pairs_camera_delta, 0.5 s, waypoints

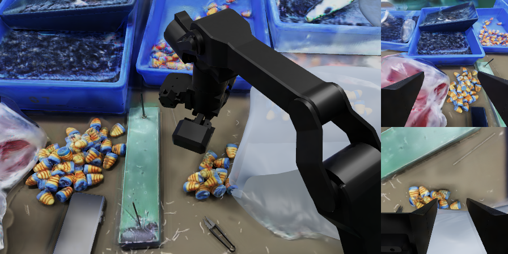R 28 -2 661, -3 53 85, 37 -78 50, 47. L -343 -73 488, 2 -21 98, 100 4 -1, 86. Camera 632, 0 -61 -79

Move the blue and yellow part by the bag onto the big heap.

R: position x=+21 y=+8 z=+14 rotation rx=-2.8 ry=+3.8 rz=-8.2 grip=-1 | L: position x=+0 y=+0 z=+0 rotation rx=+0.0 ry=-0.1 rz=-0.1
